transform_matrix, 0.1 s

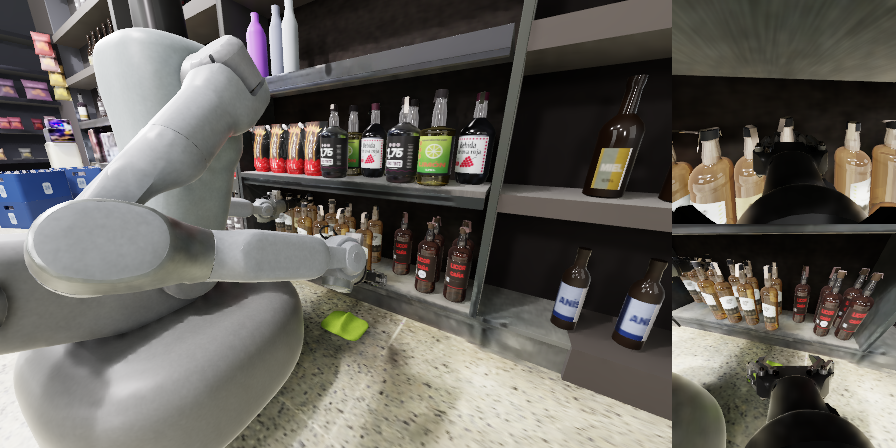R 300 -342 127, 78 20 -59, 27 -96 3, 97. L 724 211 245, 98 -18 0, -18 -98 0, 28. Camera -320 -655 517, 79 54 -29, 56 -83 0
right matrix: 0.565 0.269 0.780 0.300 0.183 -0.963 0.200 -0.342 0.805 0.030 -0.593 0.127; gripper: 0.097
left matrix: 0.000 -0.176 0.984 0.724 0.002 -0.984 -0.176 0.211 1.000 0.002 0.000 0.245; gripper: 0.028

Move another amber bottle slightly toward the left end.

left matrix: 0.002 -0.178 0.984 0.724 0.004 -0.984 -0.178 0.212 1.000 0.005 -0.001 0.237; gripper: 0.000
